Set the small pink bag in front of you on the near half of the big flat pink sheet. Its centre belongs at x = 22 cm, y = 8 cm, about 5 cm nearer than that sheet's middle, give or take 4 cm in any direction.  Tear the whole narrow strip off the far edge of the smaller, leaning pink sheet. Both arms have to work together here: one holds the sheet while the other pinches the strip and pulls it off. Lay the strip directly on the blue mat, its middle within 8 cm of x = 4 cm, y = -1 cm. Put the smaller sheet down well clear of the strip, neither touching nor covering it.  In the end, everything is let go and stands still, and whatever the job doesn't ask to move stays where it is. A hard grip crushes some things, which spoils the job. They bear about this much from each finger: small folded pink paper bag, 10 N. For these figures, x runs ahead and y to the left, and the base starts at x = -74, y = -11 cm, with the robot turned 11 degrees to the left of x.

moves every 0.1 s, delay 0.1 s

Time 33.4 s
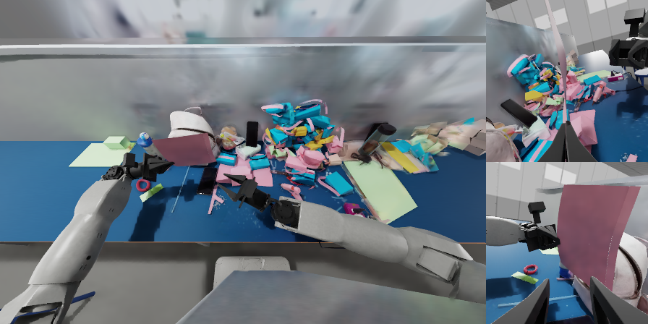C554 R481601306411484543546479586035e632622251 L434606327598483514518527405001e384621211 E500554

hold
hold
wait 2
R498502510501493498500
R497504521501486496500
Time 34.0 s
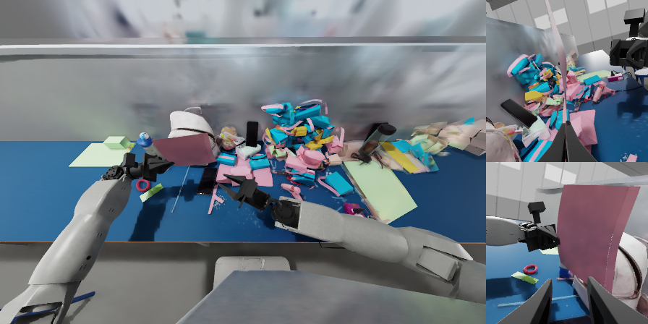C554 R480601305410484541544479587031e633621252 L434606327598483514518527405001e384621211 E500554

R499504534502485495500
R499503536503486495500
R496504531503484495500
R496504531502484496500
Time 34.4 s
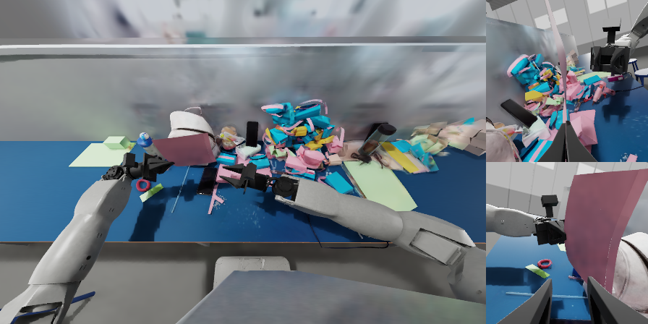C554 R480604316402490520522475594031e632616261 L434606327598483514518527405001e384621211 E500554

R495502531502484496500e482493529
R494502529502484496500e478495529
R492502529502484496500
R491503529502484496500
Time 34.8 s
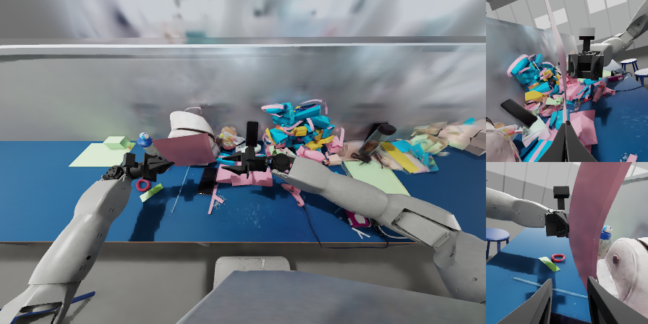C554 R479606327400497496497473596031e626612272 L434606327598483514518527405001e384621211 E500554

R484500520502489498500
R478499510501494499500
R476498497500497500500
R477502492
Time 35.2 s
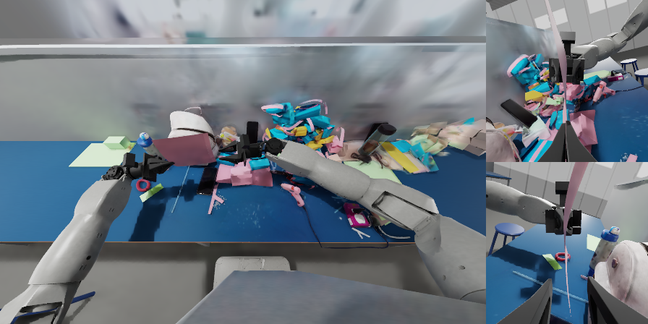C554 R474605335401500484484471594031e618609282 L434606327598483514518527405001e384621211 E500554

R486502495
R494502498
R498502500500500499468
R499502500500500499468
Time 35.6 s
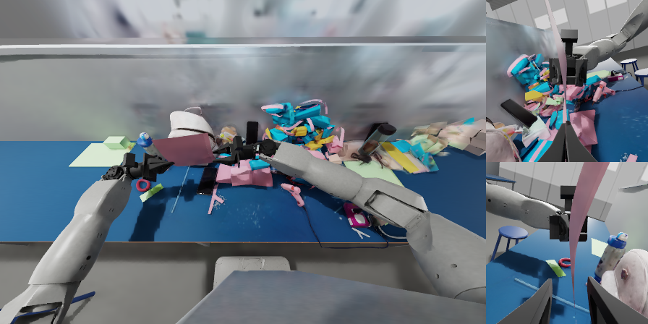C554 R469605332402499482483471594024e614611283 L434606327598483514518527405001e384621211 E500554

R499503499500500500482e498505497
R499503499e498505497
R500502499
hold
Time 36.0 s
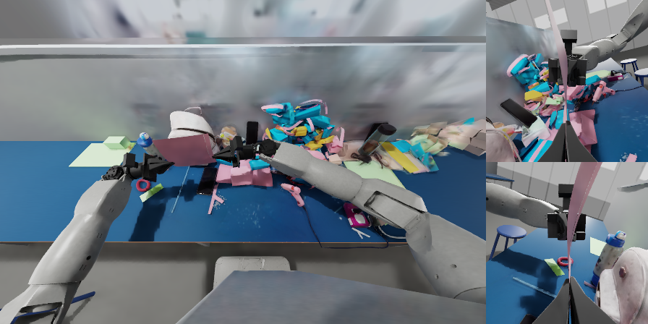C554 R469605333402499483484471594001e614611283 L434606327598483514518527405001e384621211 E500554

R505501500
R509500501
R516500502
R521501504
R521501505
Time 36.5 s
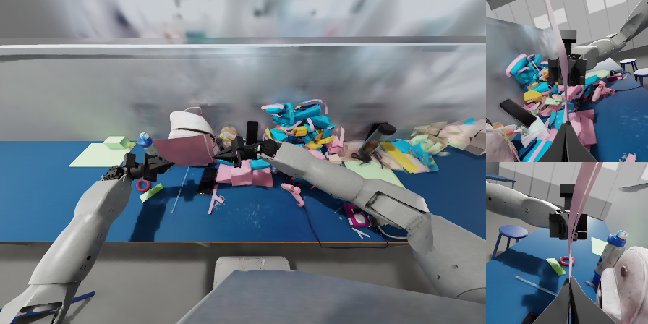C554 R472606333402500482482471594001e615611282 L434606327598483514518527405001e384621211 E500554

R516500504
R512499503
R511498502
R510497502
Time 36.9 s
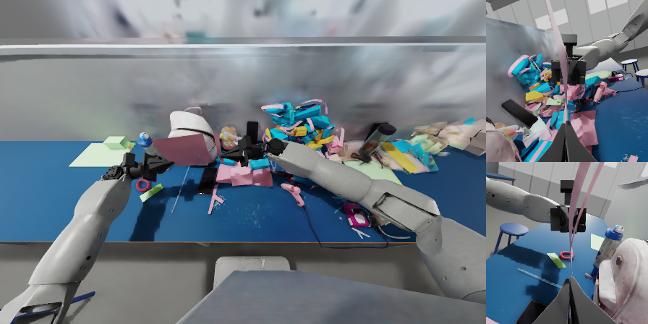C554 R478607334402500482483472594001e619610280 L434606327597483514519527406001e384621211 E500554

R510498502
R509498502
R508498501
R506498501
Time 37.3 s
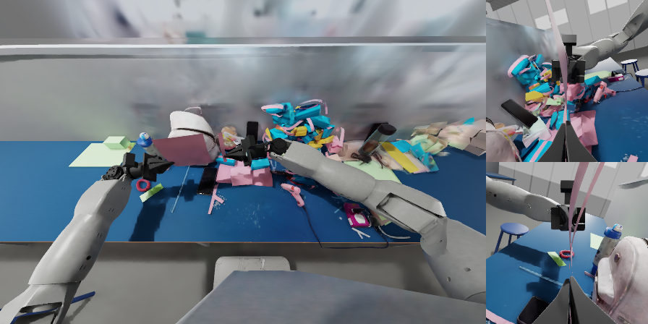C554 R481607335402501482483472594001e621609279 L434606327597483514519527406001e384621211 E500554

R504498501e501504496
R502498500e499504497
hold
hold
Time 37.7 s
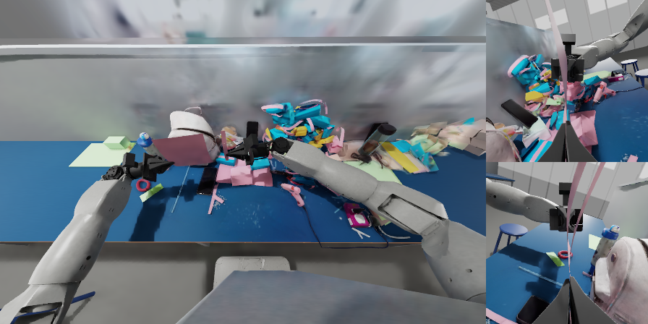C554 R482606336402500483483471594001e622609278 L434606327597483514519527405001e384620210 E500554

hold
R506506494505502495499 L487503495501495506500
R512514489509505491499 L473506490502490511500
R513511490507504492499 L475508489501492510500
R516512492507504492499 L476510486500493510500
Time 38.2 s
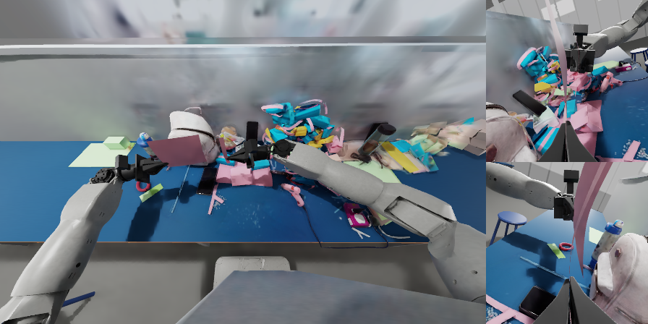C554 R484608332401508485483465592001e626608277 L426606326597490523525531408001e382618205 E500554

R515515491510506490499 L475510486501491512500
R512512489508504492499 L478508488501492510500
R514511489508504492499 L477511487500492510500
R515515492510506490499 L474511486501490511500
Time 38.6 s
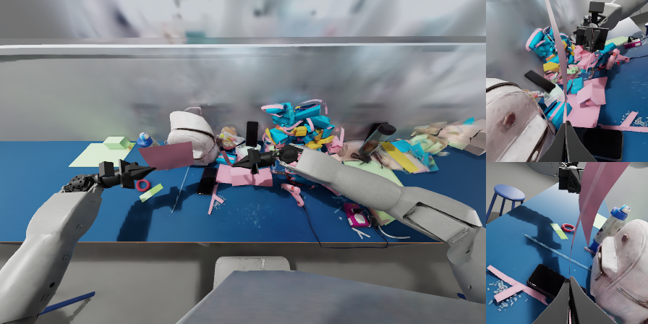C554 R488614328402520493484456589001e633605273 L417608322594503533530536412001e379613196 E500554

R513511490507504492499 L477507488501492509500
R514511490507504492499 L478509487501492509500
R515514491510505490499 L475512486501490511500
R511511490508504492499 L478508487501492508500
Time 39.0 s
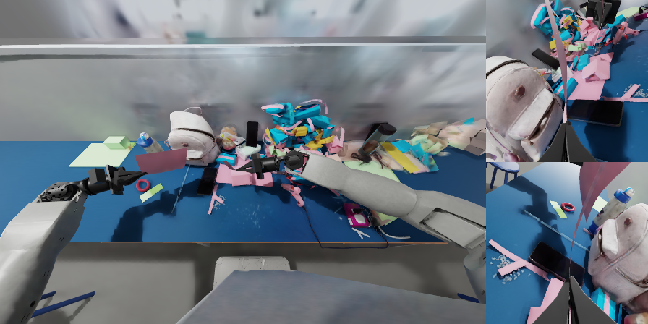C554 R493619325405533503484448584001e639602269 L407611318588516544534544417001e379611188 E500554

R513512489507504492499e512498486 L478508488501492508500
R515513490510506491499e512498485 L474510487502490511500
R512512491507504493499 L477507488502492509500
R513513488507504492499 L477508488501492508500
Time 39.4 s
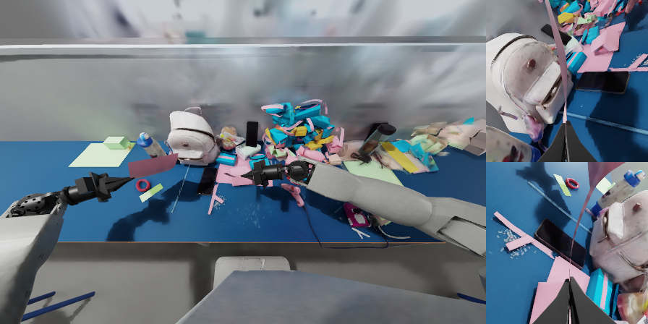C554 R498624320411543513482440578001e643601264 L396612313578527556538552423001e382610179 E500554

R515515491509506490499 L474511487501490511500
R512510490507504493499 L477505489502491509500
R512511488507503493499 L476507487502492508500e518512486
R515514491510505490499 L474510487502491511500e521515487
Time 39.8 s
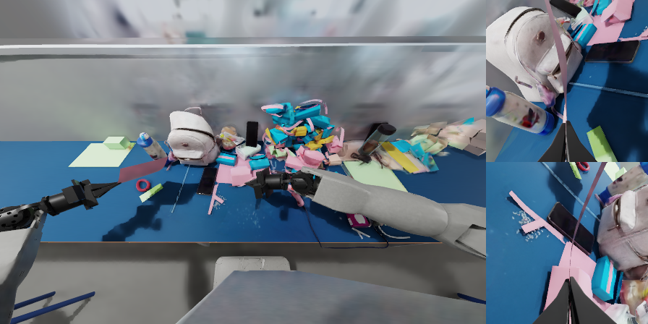C554 R502629316417551522479434572001e647599260 L386615309567535566539558429001e386611172 E500554

R513512492508504492499 L478506490502492508500
R511511488507504493499 L476502490503491508500
R514513489510506491499 L472506488503490511500
R513511491507505492499 L478506489502492509500e519514493
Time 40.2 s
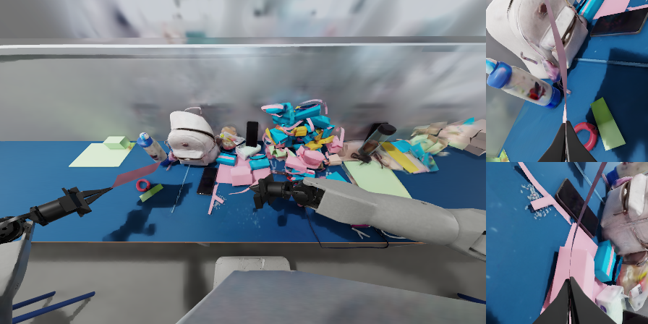C554 R507634313425557535475428565001e650598257 L376617306553541574538566435001e392615168 E500554

R511511487507503493499 L477506487502491508500e522517495
R514512490510505491499 L473507488502490511500
R512512491507504492499 L478504490502492508500
R511511489507504492499 L476504489502492509500
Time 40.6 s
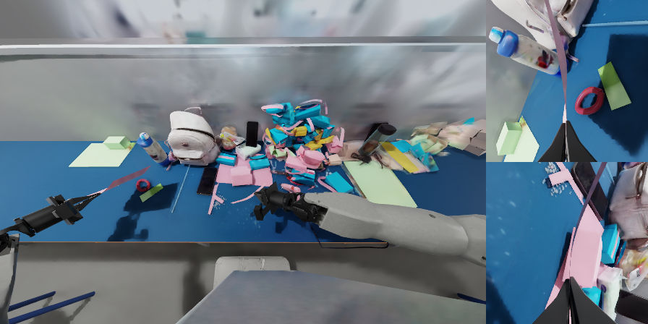C554 R512640309435561546470424558001e652598254 L365620301537546581537573442001e398620166 E500554

R513512490510505491499 L471506488503490511500e520514497
R511511490507504493499e501506490 L477505489502492509500e519515500
R511512488506503492499e501508489 L477505488503491508500
R515513489510505490499 L471505488503490511500
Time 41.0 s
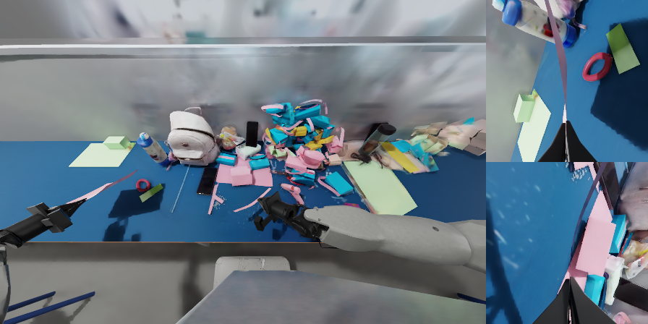C554 R517644305445561556464421550001e652599251 L355622296520548586532579448001e404623164 E500554

R510512488507504493499 L477504490502492509500
R507518488505503495499 L476502490503491508500
R509523494507504494499e496518482 L471505488503490511500
R507521493504503495499e496519479 L477506490502492509500
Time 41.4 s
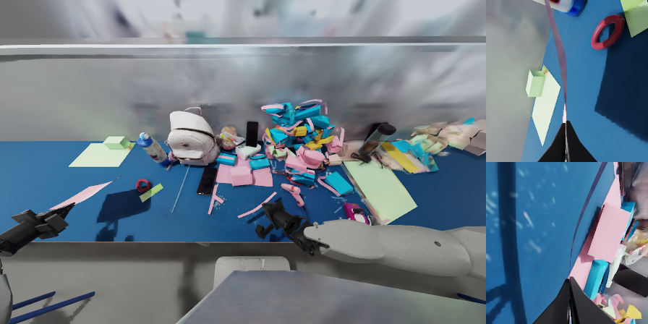C554 R522649302454560566458420543001e652601248 L344623293503547588526585454001e409626163 E500554

R503526493501502497499e495520478 L478509489502492508500
R501530494 L473513489503491510500
R500525497 L477513490502492508500
R499515500 L485524491501494504500
